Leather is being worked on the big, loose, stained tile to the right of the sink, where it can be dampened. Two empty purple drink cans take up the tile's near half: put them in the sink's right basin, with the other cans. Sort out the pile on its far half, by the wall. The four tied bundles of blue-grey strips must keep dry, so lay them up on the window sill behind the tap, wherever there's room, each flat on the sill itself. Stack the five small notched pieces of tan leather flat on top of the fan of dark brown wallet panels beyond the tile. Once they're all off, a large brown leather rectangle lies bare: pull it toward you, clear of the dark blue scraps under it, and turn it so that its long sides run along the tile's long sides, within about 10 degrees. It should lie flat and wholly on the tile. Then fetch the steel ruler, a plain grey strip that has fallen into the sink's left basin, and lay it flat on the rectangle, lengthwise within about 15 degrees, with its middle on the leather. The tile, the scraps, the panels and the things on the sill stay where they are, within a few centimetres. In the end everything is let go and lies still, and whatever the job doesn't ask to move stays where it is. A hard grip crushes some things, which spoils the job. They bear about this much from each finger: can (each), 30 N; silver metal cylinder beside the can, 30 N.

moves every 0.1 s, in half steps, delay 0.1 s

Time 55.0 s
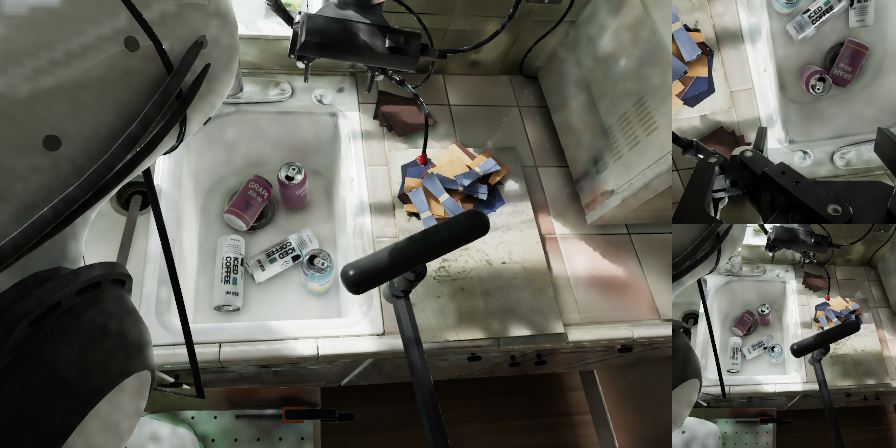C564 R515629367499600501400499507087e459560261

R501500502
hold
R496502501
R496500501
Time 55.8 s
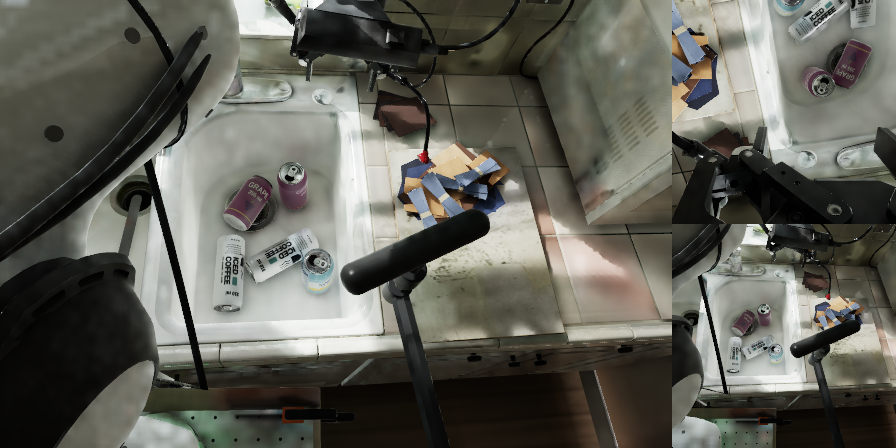C564 R515629367499600500400500509087e459560262

R503502497500498500500e501500498
R514512494500494500500e502500501
R532528488499488502500e507502506
R552546483499480504500e509506513
R573566474500472506500e513508522
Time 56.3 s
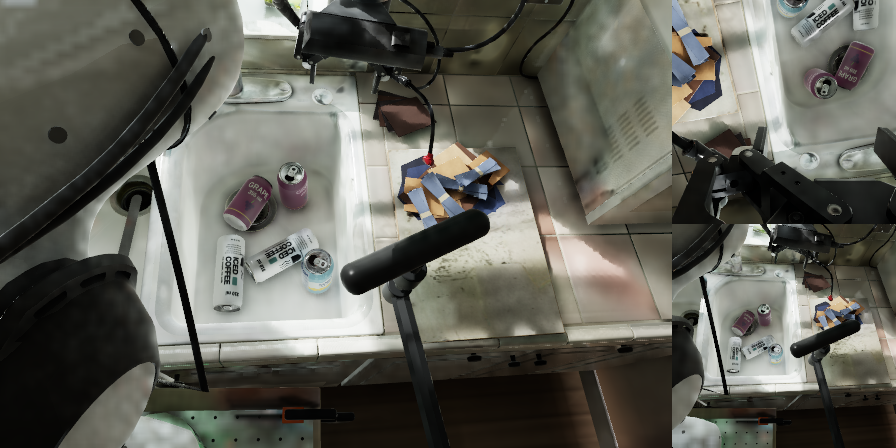C564 R517630366500600499400500507087e460560262

R589580468502468507500e515510527
R599588465504464507500e515512529
R597588462506462508500e512512530
R596584458509460506500e512512530
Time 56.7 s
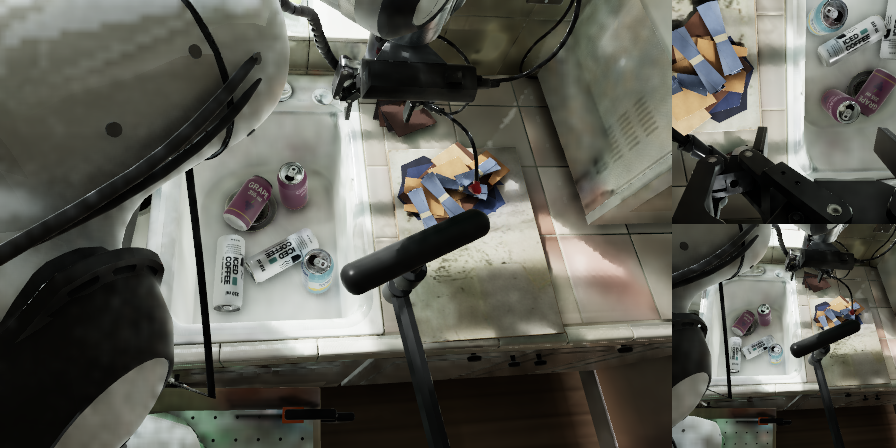C564 R532640359499600496400499492087e462561266

R596578453509462505500e511512530
R592570450510462503500e509512527
R586562449508466502500e507512527
R578552451508468500500e506510524
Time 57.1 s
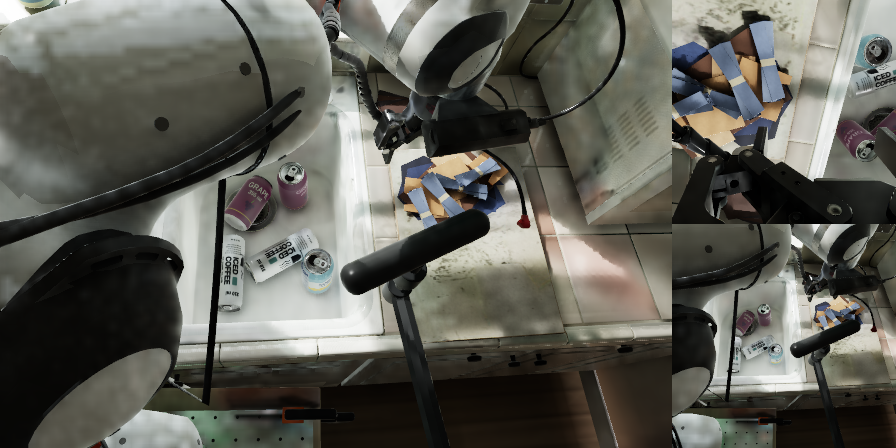C564 R549650349500600496404499473087e463563270

R568544456508472500500e502510521
R553536467508478500500e502508517
R532528482508484500500e501506511
R516522496508490500500e500502506
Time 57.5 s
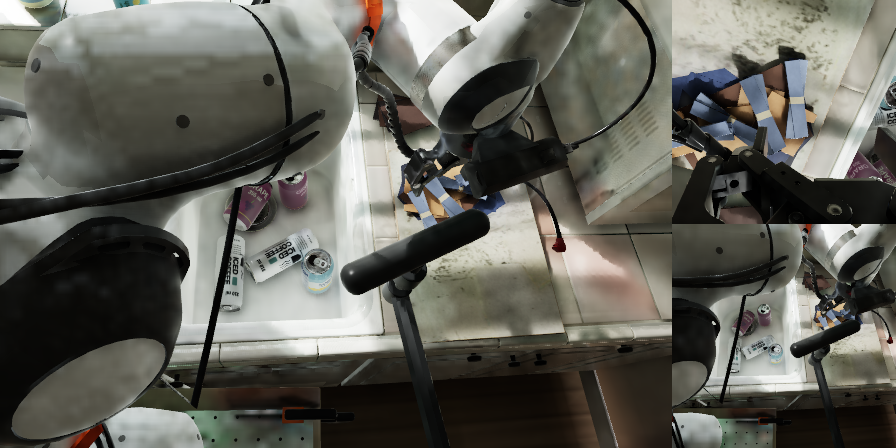C564 R560654341502600495408500461087e464565273

R502518507510494503500
R497516510510496503500
R497516510509498505500
R498516508509498505500
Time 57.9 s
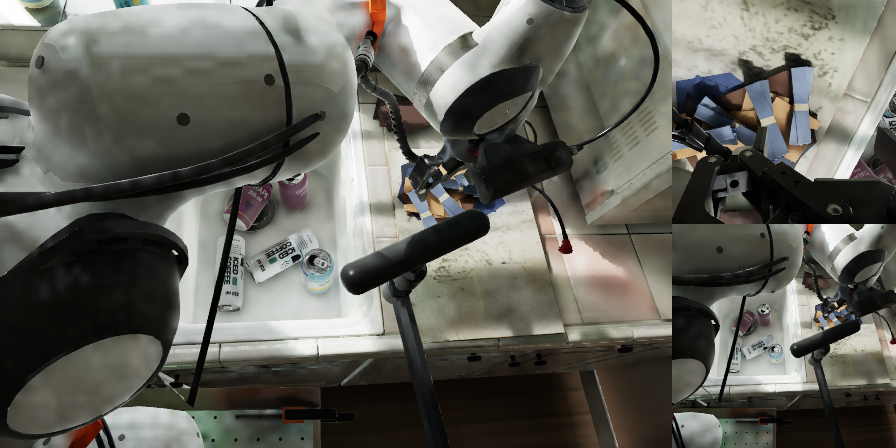C564 R561654340503600495409501459087e464565273

R500516506509498505500
R501516502508498502500
R502512501
R499506502
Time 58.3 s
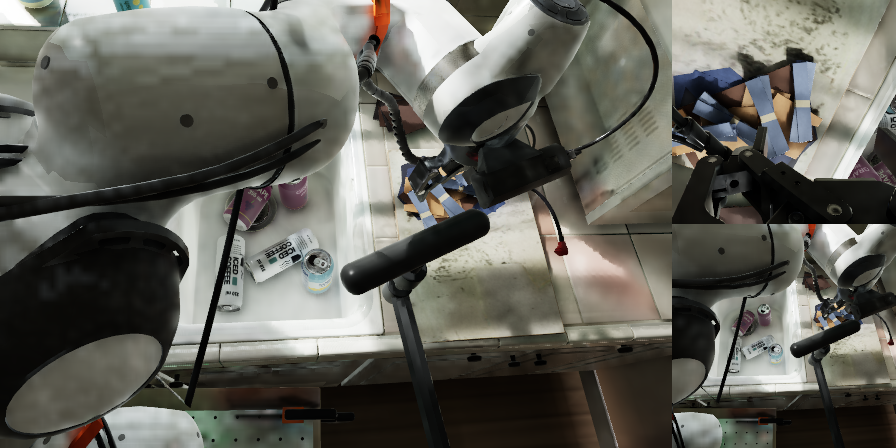C564 R561656341502600499409501458087e464565274

hold
R499498504
R499496502
hold
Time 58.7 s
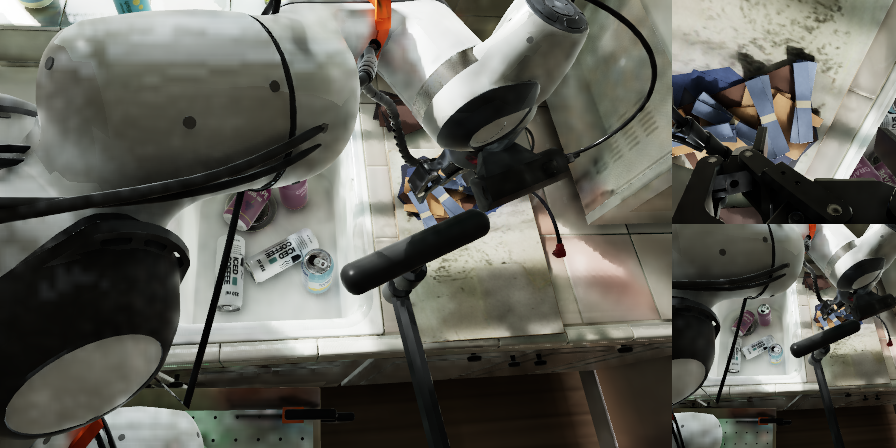C564 R561657341501600500409501458087e464565274

hold
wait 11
R498512499500500500460
R499522498502500499460
R499550498507502498460
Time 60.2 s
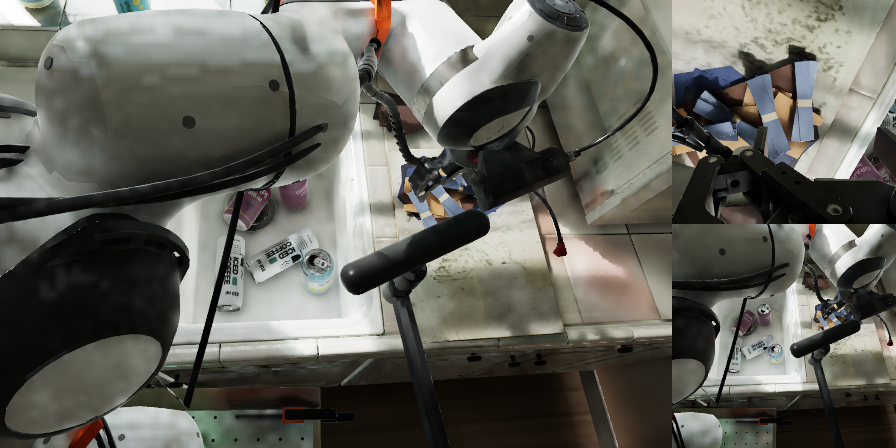C564 R561657341502600500409501458078e464565274

R501576498509502496470
R497590497509502498486
R497592497506502500493
R501584496
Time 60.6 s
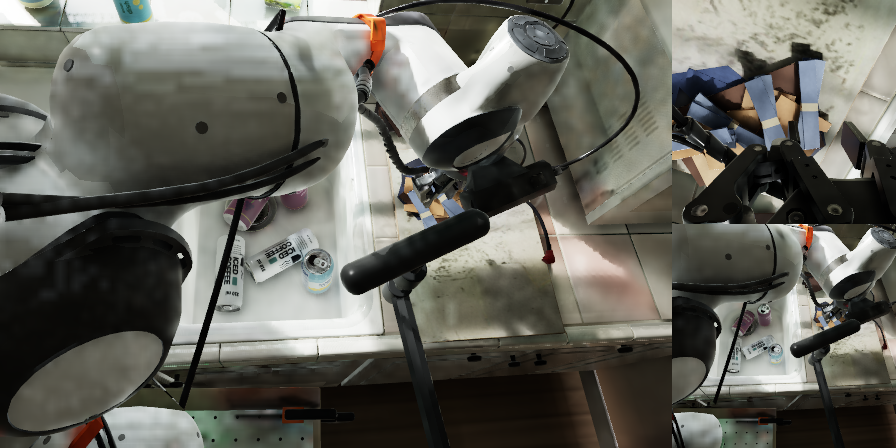C564 R561665342503600504409504458040e464565274

R509576496
R514566495
R516560496
R514548495
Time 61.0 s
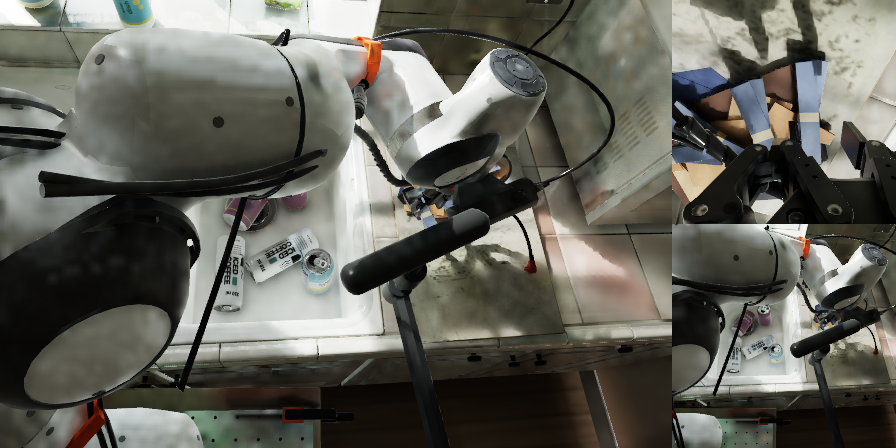C564 R560674342502600505409504459039e464567277

R512540495
R512530495
R510522494
R510518494
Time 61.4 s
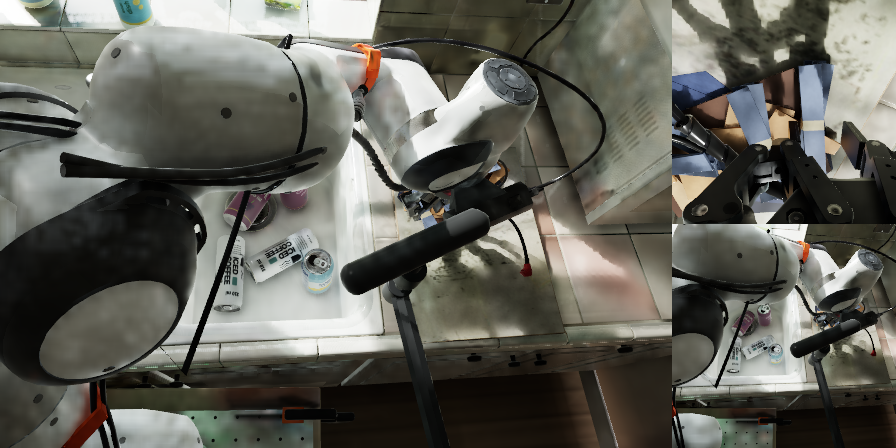C564 R560678342503600505409504459039e464568279

R510516494
R510516494
R510516494
R508516494
R505512495
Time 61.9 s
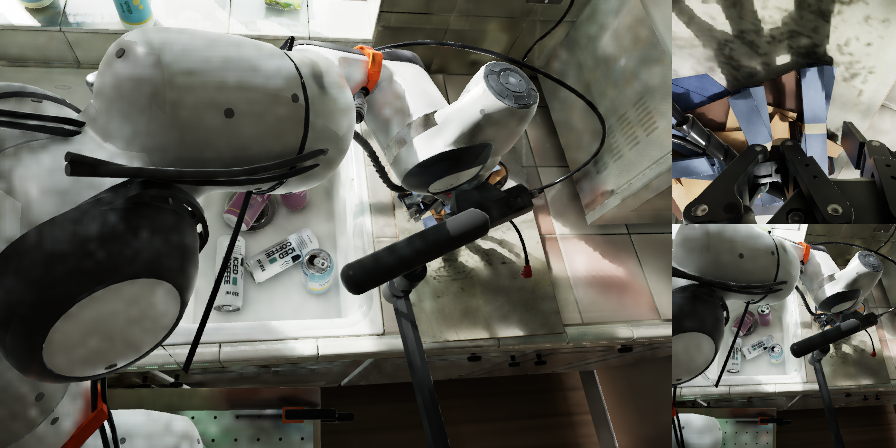C564 R561678342503600505409505459039e464568280

R502506499
hold
hold
R499496502
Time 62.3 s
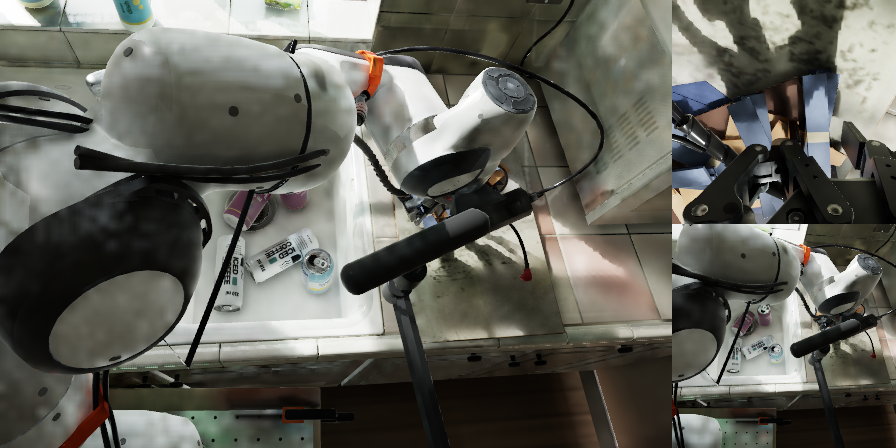C564 R562680341503600504409505459039e465569281

R499496502
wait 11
R498500499500500500460
R498498499500500500460
R498498499500500500461
R498498499500500500477
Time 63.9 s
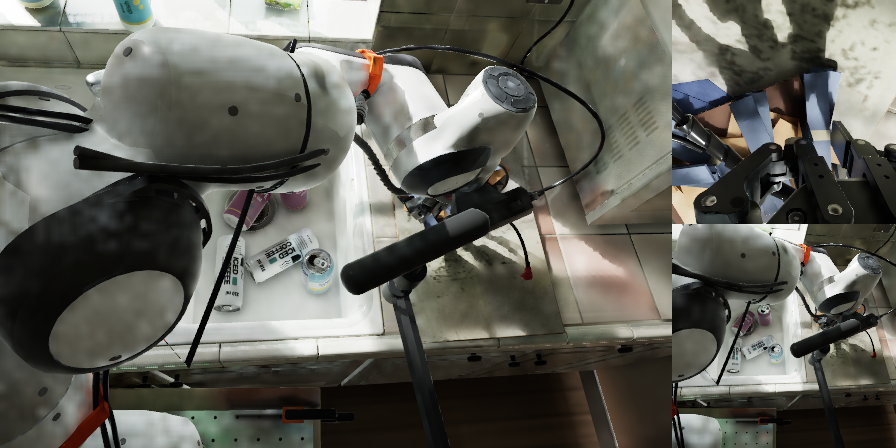C564 R562680342503600505409505459021e465569281

R498490499500500500479
R498480499500500500479
R495466505500502500479
R490454508499506502490
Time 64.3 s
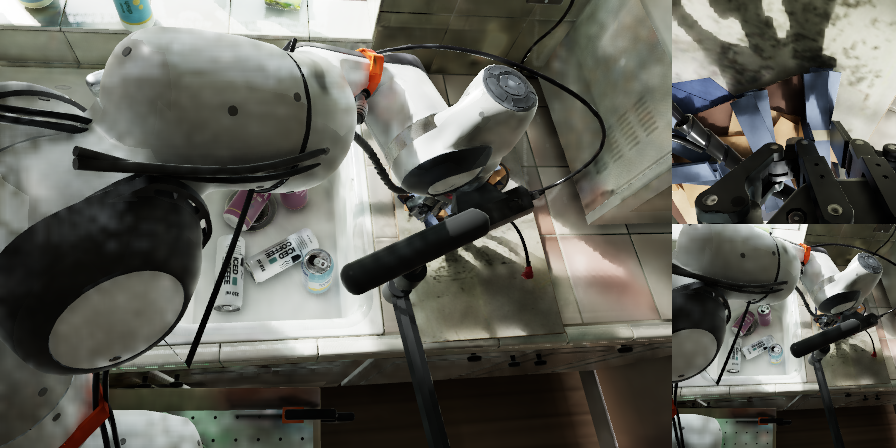C564 R562679342504600505409506459020e465569281

R468452533501520504490
R449454557500536506490
R428458588500550506490
R416460610500560508490
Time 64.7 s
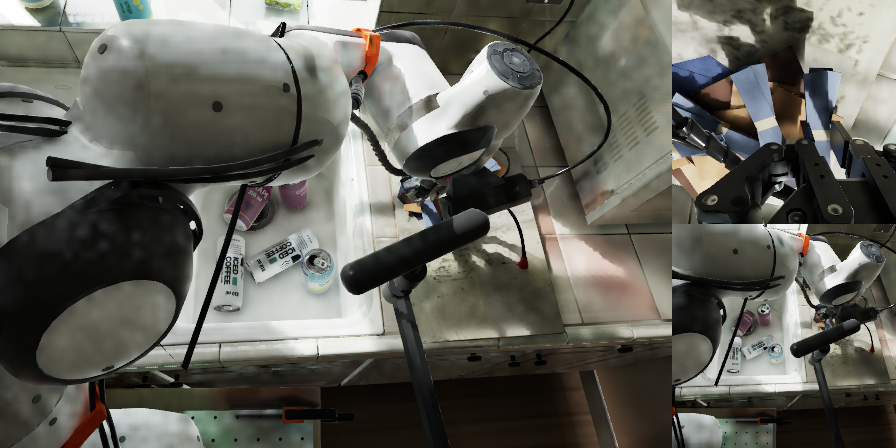C564 R558673348502600507405504469020e463568279

R409462622499570510490
R409464629499574510490
R415472630497576510490
R419480629495578509490
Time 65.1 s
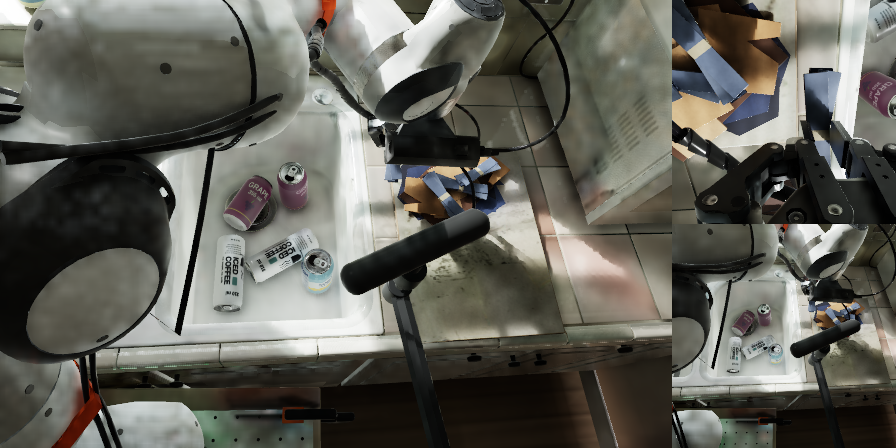C564 R542665367497599511400497502020e458568282

R422488628495578509490
R422492628494578509490
R421496624494578509490
R419498621493578511490
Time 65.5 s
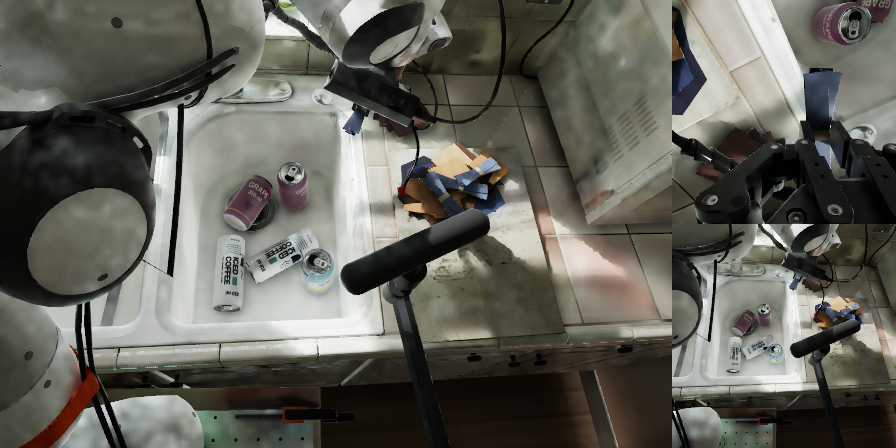C564 R527661387494599513409489540020e454573289

R423502616493576511490
R426504612493574511490
R432506606492570508490
R435508602492566508490
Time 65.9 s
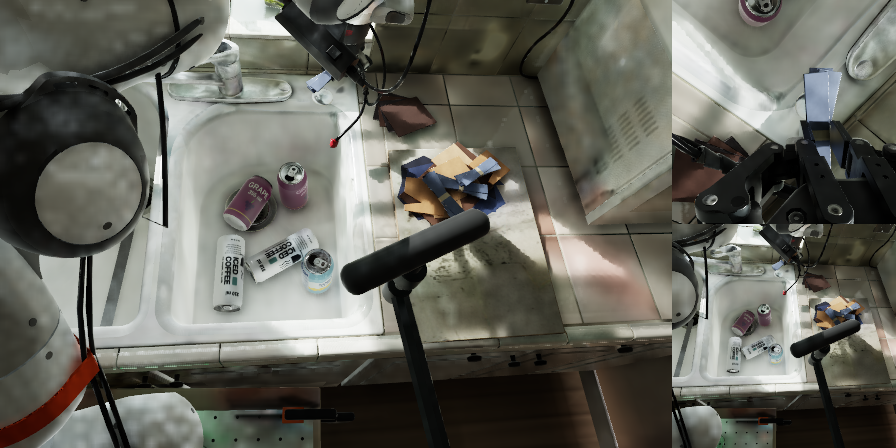C564 R512658404491598515432483571020e450579297

R443508596492562508490
R448510592492560508490
R458512584492556508490
R466514580492552506490
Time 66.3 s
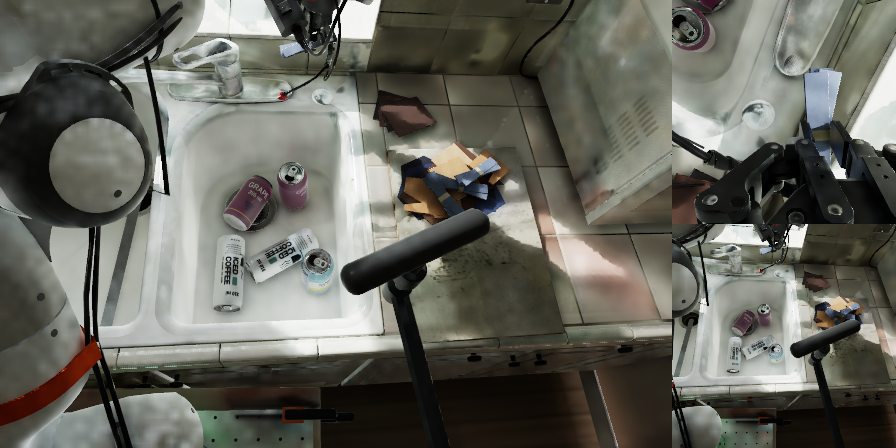C564 R501657418490598517458480588020e448586303

R474516574492546506490
R477516568492542506490
R482518559495538505490
R485520554495534505490
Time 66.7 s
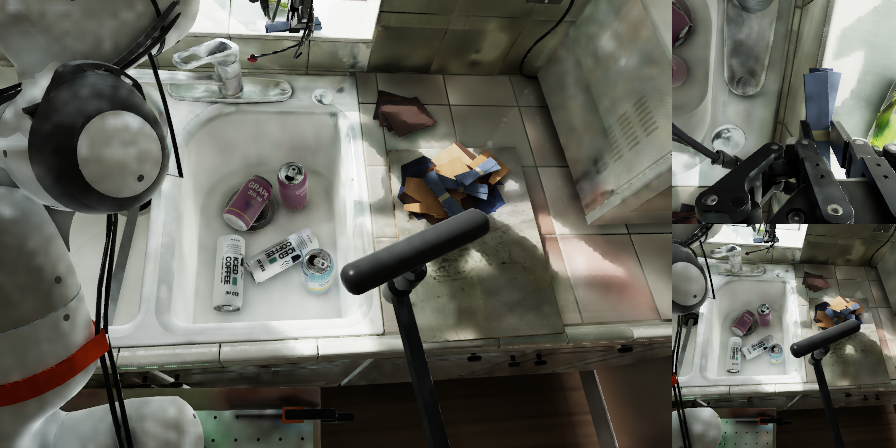C564 R494656428489598518479480596020e449593309

R494530538495524503490
R500538523494516500490
R507540512494510500490
R507538506496508501490
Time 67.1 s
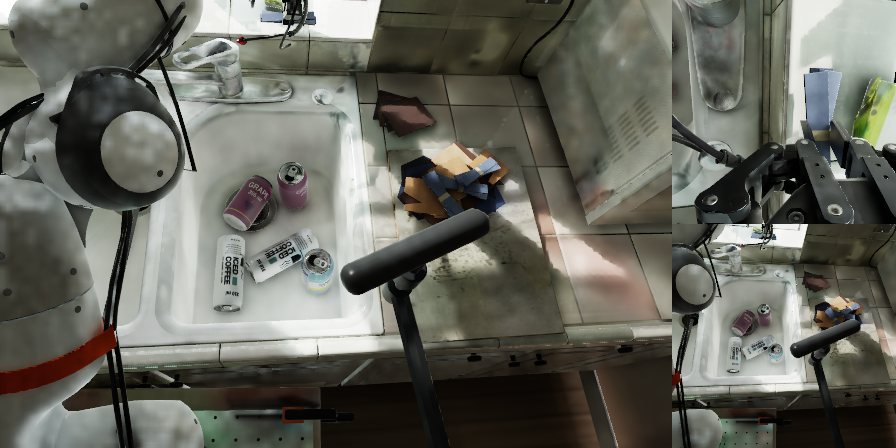C564 R492658433489598518489481598020e451598312

R507530506496506501490
R505522504496506499490
R505520504498506499490
R505518504498506499490
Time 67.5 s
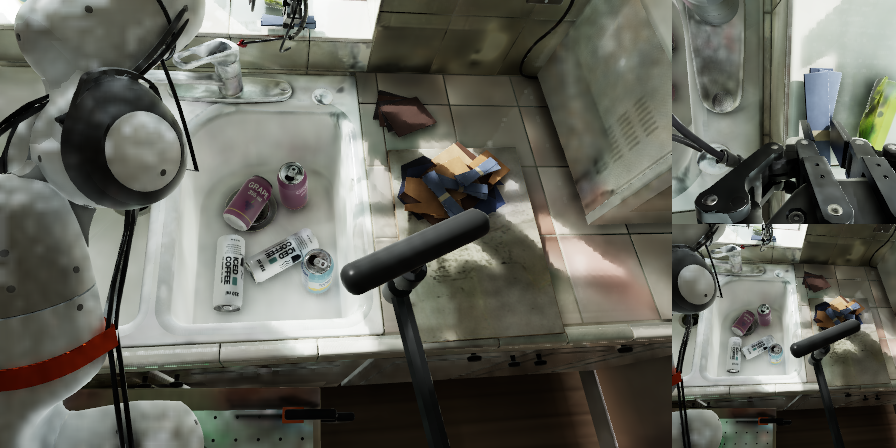C564 R492660434489598517490482598020e451599312

R505518504498506499490
R505518504498506499490
R505518504
R505514505
R505508505
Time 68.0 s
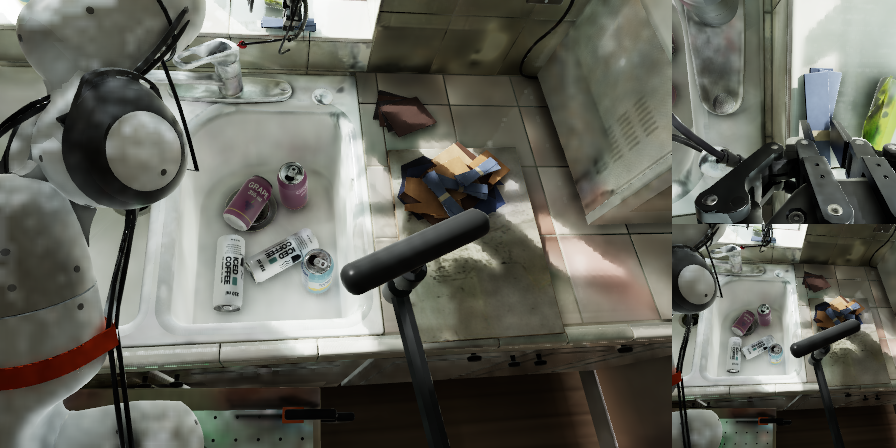C564 R492661434489598517492483598020e451600313

R505502505
R503502503
R503502503
R501502502
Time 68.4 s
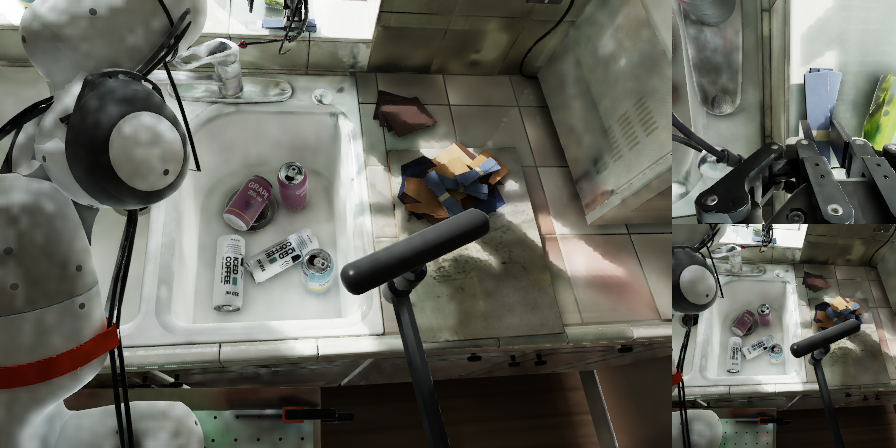C564 R492662434489598517492482598020e451600313

hold
hold
hold
R502502501500500500519
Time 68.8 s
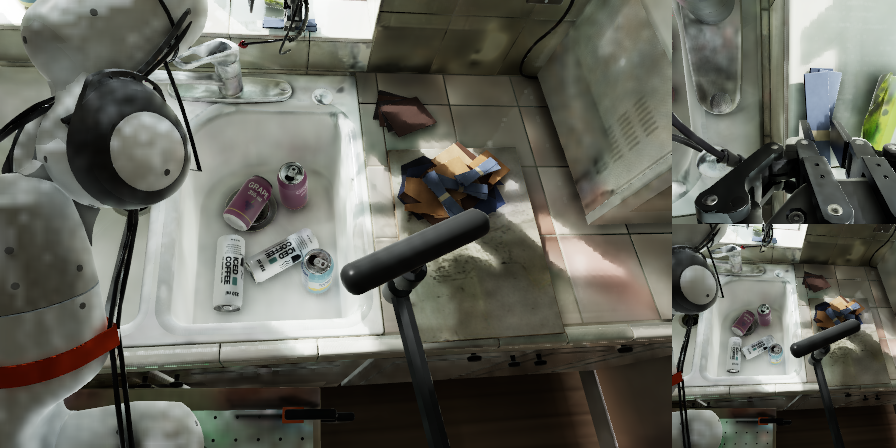C564 R492662434489598517492482598020e452601313

R502502501500500500519
R502490501500500500519
R500476500498500499512
R500454494
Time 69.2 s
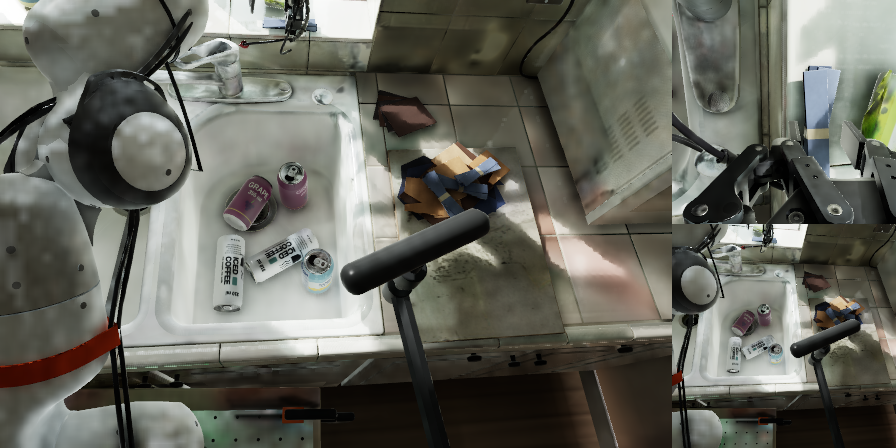C564 R493662435490598517492482598039e452601313

R499436489
R529446454492512500500
R559464419488522499500
R591486380482532497500
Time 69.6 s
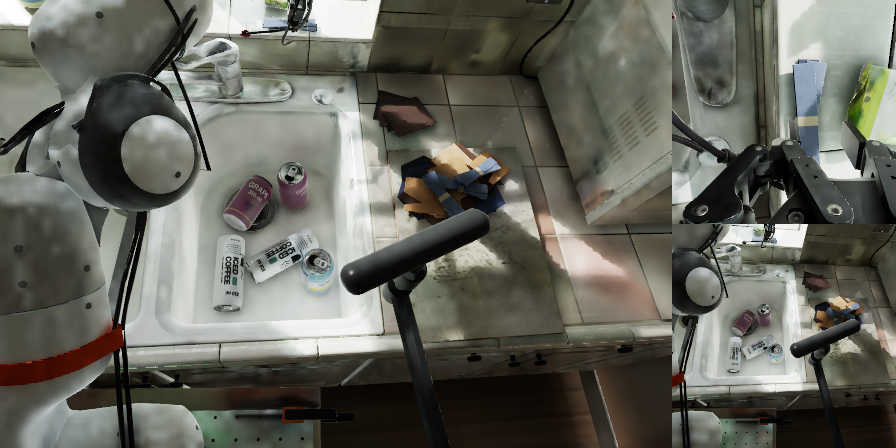C564 R495656435491598518495482598039e454601313

R604498348478538496500
R603504329478542498500
R596506323478544496500
R591508324480544497500
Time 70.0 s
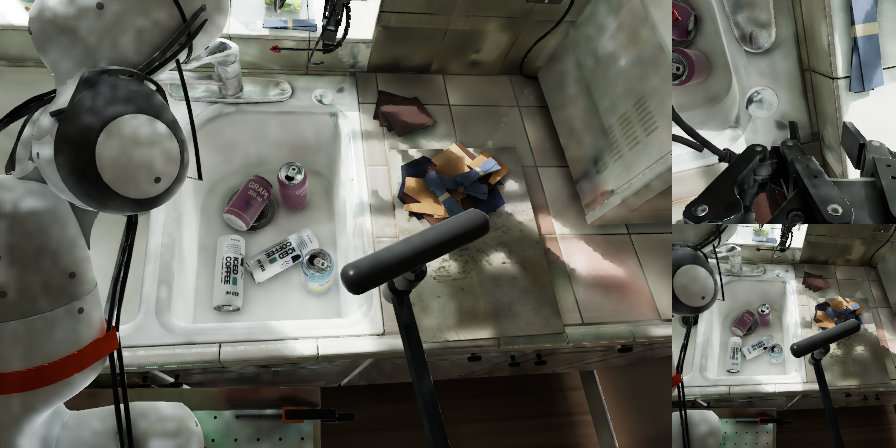C564 R515657419497599511514490598039e454596310

R591510326481544495500
R591508326483544495500
R593506326483544493500
R592504330485544494500
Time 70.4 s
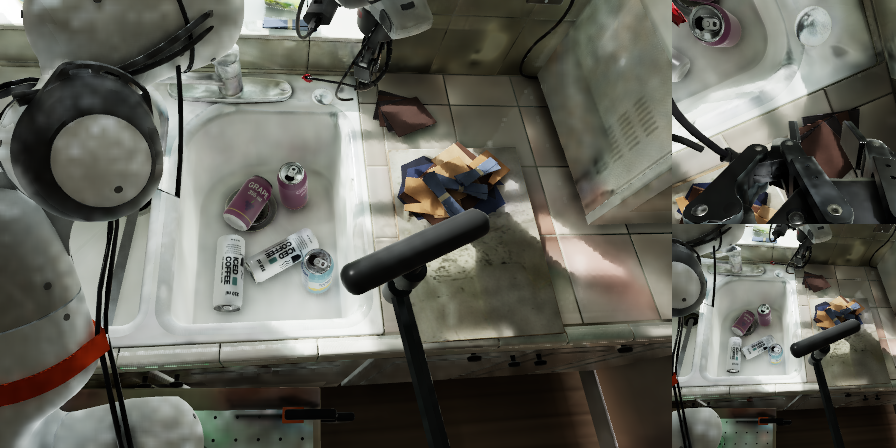C564 R534659398504600503536496593039e452590306

R589504332486544492500
R582504342488540492500
R574504350488538492500
R562506363489534493500
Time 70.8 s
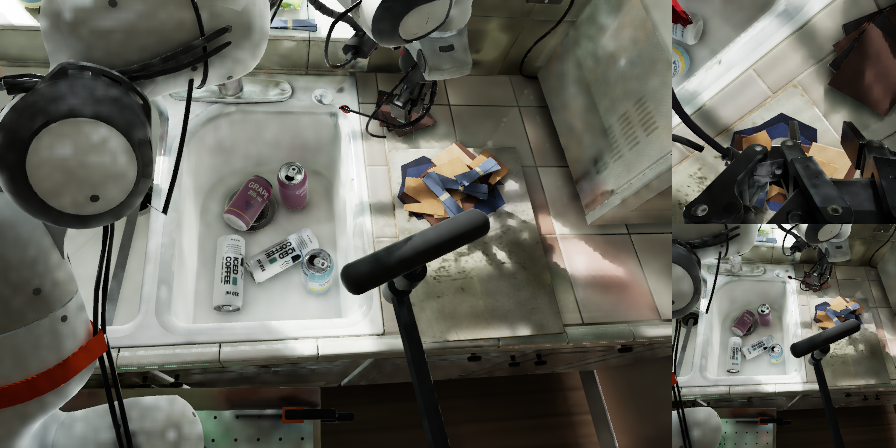C564 R552660377509599496556498583039e452588305

R557506375489532493500
R549506389491528495500
R544506398491524495500
R536508412491520495500
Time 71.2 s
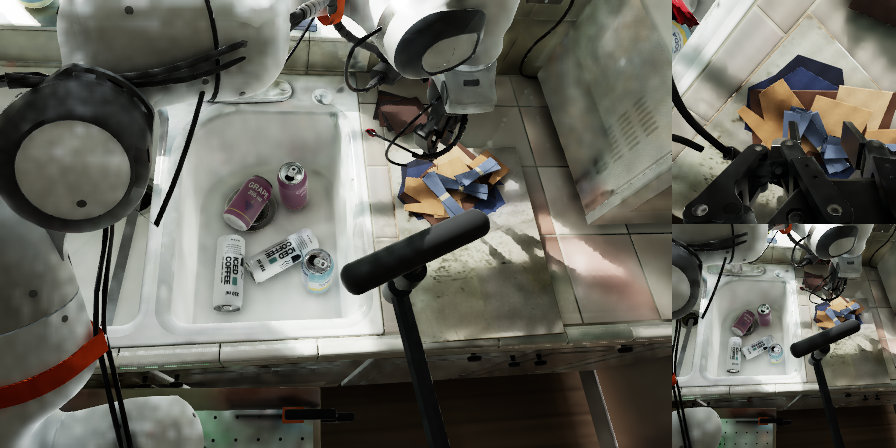C564 R563661363512599492569498572039e453587304

R529510423491516495500
R516516440490510497500
R505520452490506497500
R498516460492502498500
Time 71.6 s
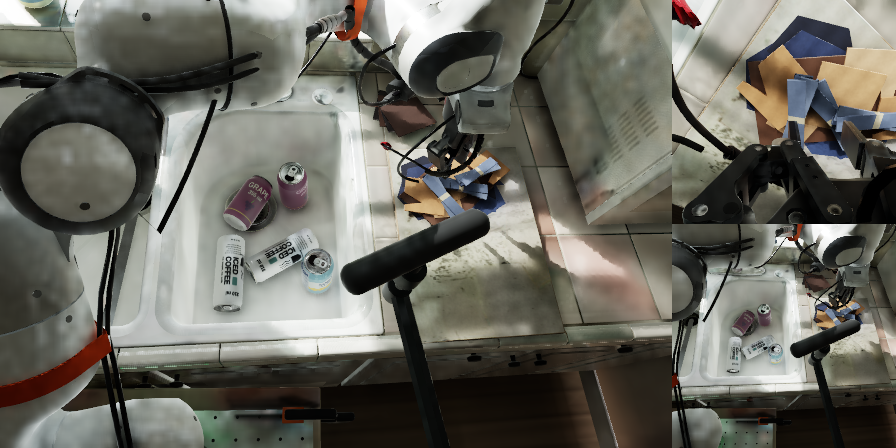C564 R568662356513599490574497567039e455587304

R492510467492502500500
R489504470494502500500
R487500472494500500500
R487500472
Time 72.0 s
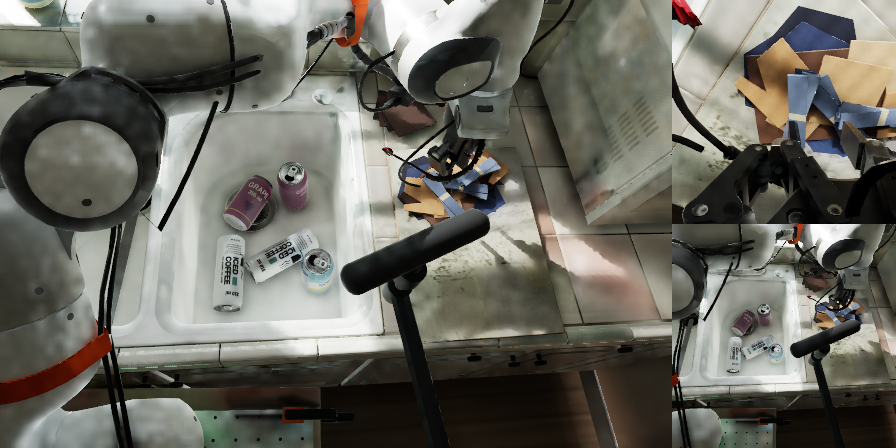C564 R569664355514598489574497567039e455588305

R487500472
R486498474
R486496482
R489496489
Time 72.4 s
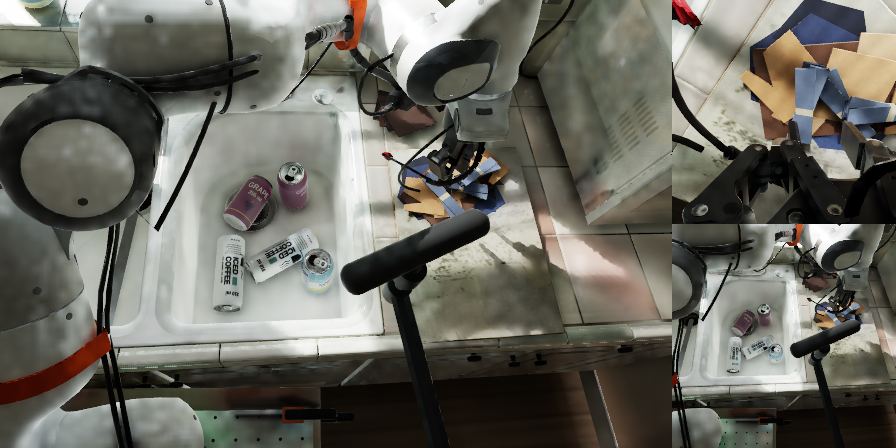C564 R569665353515598486575498567039e454588305

R491496495
R494496500
R496496501
R498496501
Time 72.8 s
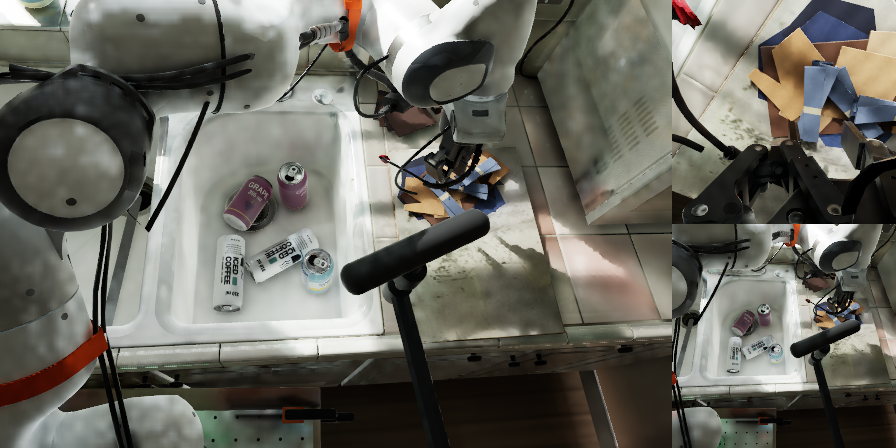C564 R568664352515598485574499567039e453587304

hold
hold
R499502504
R501504504
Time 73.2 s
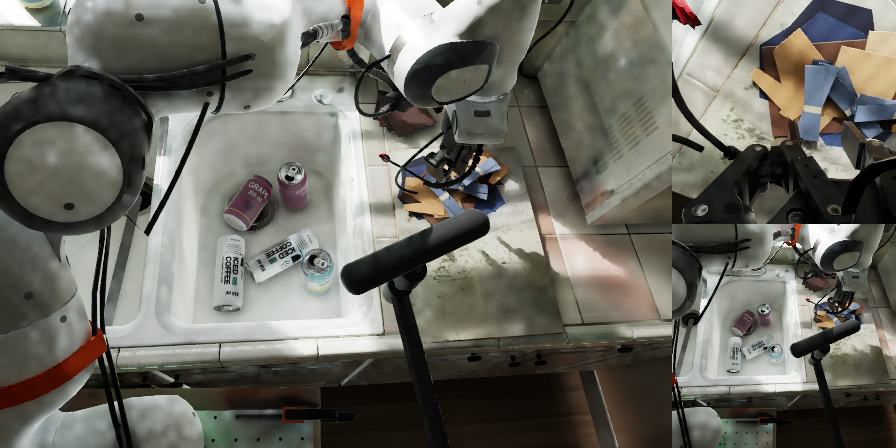C564 R568664351514598486575499567039e453586303

R501504502
hold
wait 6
R505508497507504504500
R507518496516506509500
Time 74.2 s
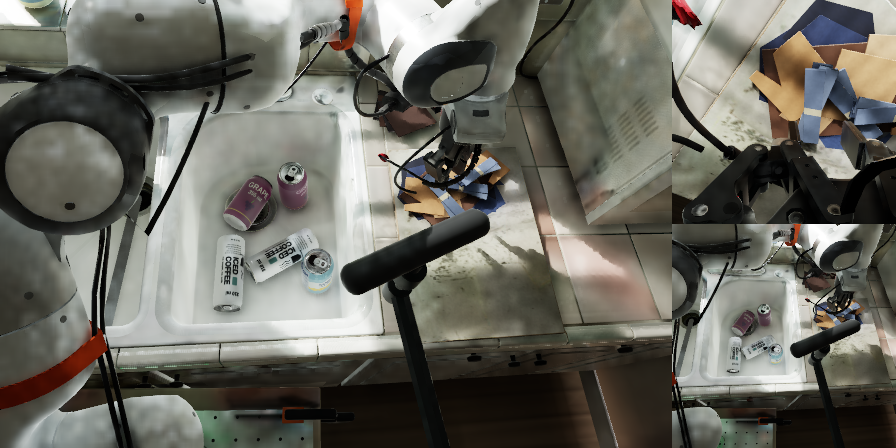C564 R568664352514598486574499567039e453586303

R509536496525508513500
R506552500535510516500
R501554504529508514500
R498552506522504510500
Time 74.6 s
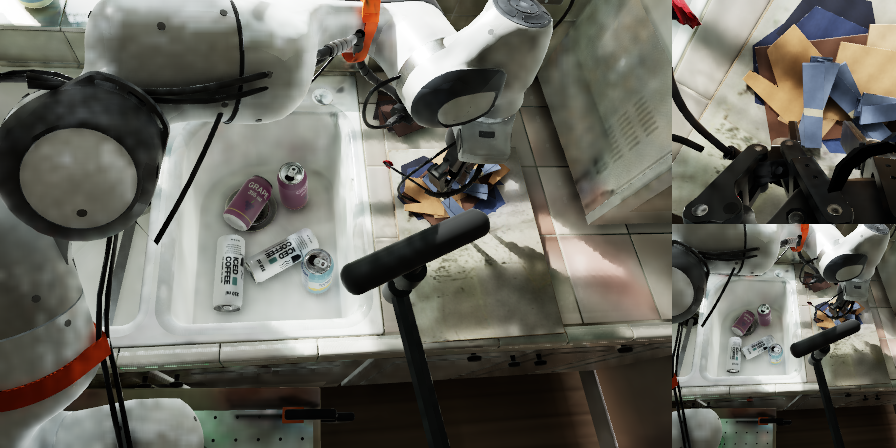C564 R570669350510599493578496563039e456585302

R494542513516500509500
R493536517513498506500
R496526515509498505500
R499520512510498503500
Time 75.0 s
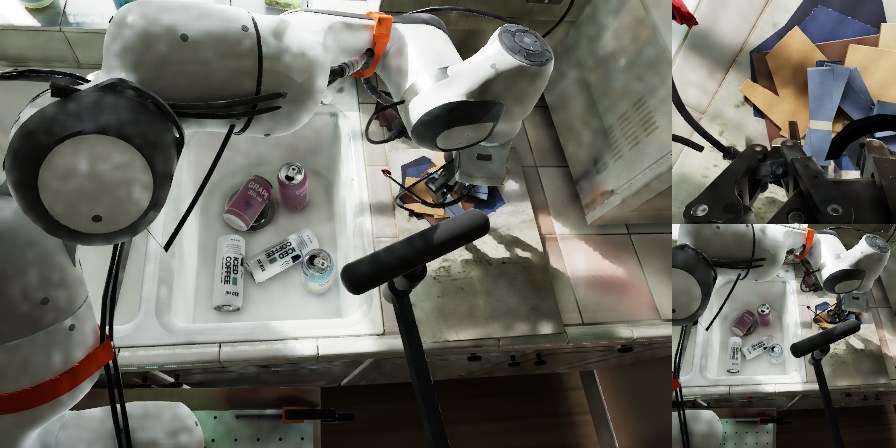C564 R570676349507600498579496562039e458585302

R501512511510498503500
R502508509508498502500
R502506509508498502500
R502506509508498502500
